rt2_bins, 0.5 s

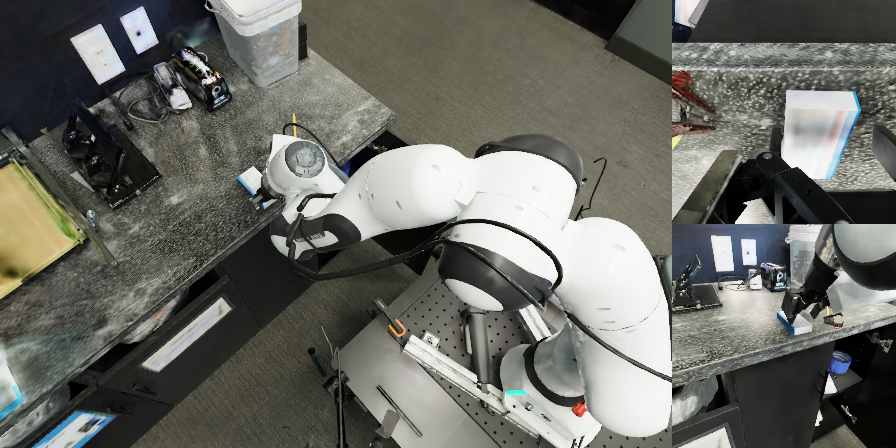R 707 198 422, 47 4 -88, -11 99 -1, 68. Camera 173 422 1334, 35 -29 -89, -64 -77 0

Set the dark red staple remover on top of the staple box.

0 140 90 136 120 168 173 98
